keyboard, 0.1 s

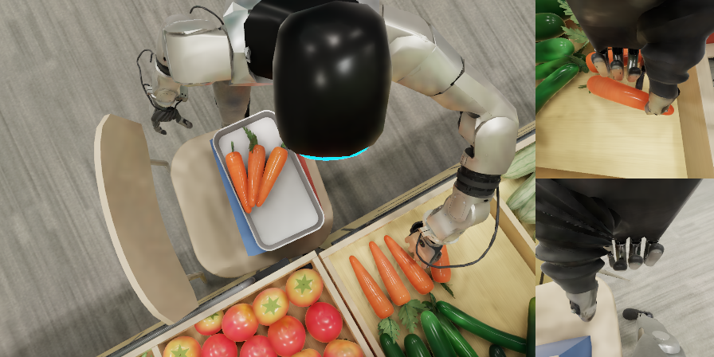R -233 1014 256, 57 78 -24, 82 -57 9, 72, tips -17 -65 142, -16 -158 135, 5 -90 98, 16 -93 90, 31 -98 80. L 357 876 -17, 70 68 24, -43 66 -62, 35, tips -16 83 137, -16 131 134, -3 95 93, 11 100 86, 25 101 78. Camera 1159, 0 99 11, 100 0 0

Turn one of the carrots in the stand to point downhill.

L> a1 f2 z4
